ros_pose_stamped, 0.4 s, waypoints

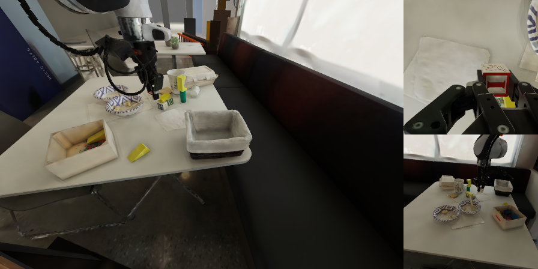R 580 -195 95, 0 1 -100, 44 90 1, 30. Camera 191 -487 329, 70 18 -69, 27 -96 3
pose: {position: {x: 0.5800, y: -0.1948, z: 0.0948}, orientation: {x: -0.223, y: -0.975, z: -0.004, w: 0.003}}
gripper: {position: 0.0301}

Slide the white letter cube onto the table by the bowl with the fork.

pose: {position: {x: 0.5005, y: -0.1591, z: 0.0660}, orientation: {x: -0.221, y: -0.975, z: -0.002, w: -0.001}}
gripper: {position: 0.0000}
